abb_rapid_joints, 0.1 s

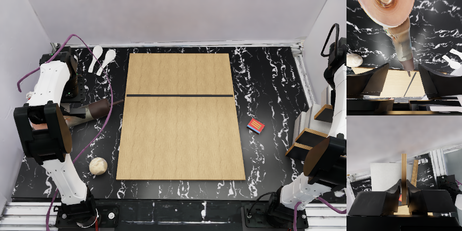R joints -16 92 100 -90 44 84, 252 -484 258, -12 -70 -71, -97 24 -7, 13. L joints 8 107 92 -71 -15 -93, 365 363 110, 3 26 -97, 98 19 8, 89. Camera -185 28 953, 51 0 -86, 0 -100 0
T_ROB_R: MoveAbsJ [-16.3,92.1,99.5,-90.4,43.9,84.4], vmax, fine, tool0;
T_ROB_R: g_MoveTo 13.0;
T_ROB_L: MoveAbsJ [7.7,107.2,91.6,-70.9,-14.7,-93.0], vmax, fine, tool0;
T_ROB_L: g_MoveTo 89.3;

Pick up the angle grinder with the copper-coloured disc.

T_ROB_R: MoveAbsJ [-15.1,90.1,99.5,-88.6,43.9,77.2], vmax, fine, tool0;
T_ROB_R: g_MoveTo 0.0;
T_ROB_L: MoveAbsJ [8.8,106.9,91.8,-69.8,-13.1,-83.8], vmax, fine, tool0;
T_ROB_L: g_MoveTo 89.2;
